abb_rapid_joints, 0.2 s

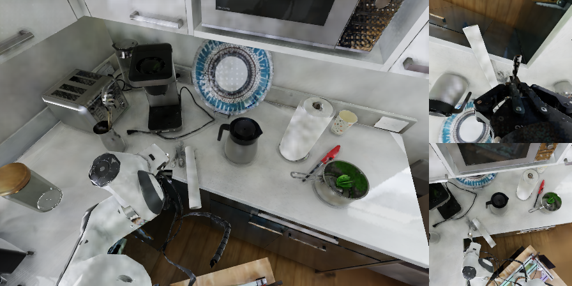R joints -15 -28 29 -152 -5 150 32, 473 77 146, 41 -17 -90, 28 96 -6, 8. Camera 95 -42 815, 57 -13 -81, -21 -98 0
MoveAbsJ [-14.9,-27.7,29.5,-152.4,-5.1,149.8,32.4], vmax, fine, tool0;
g_MoveTo 7.8;

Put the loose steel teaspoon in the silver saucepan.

MoveAbsJ [-13.3,-33.0,17.0,-154.8,-3.5,143.9,17.1], vmax, fine, tool0;
g_MoveTo 0.2;
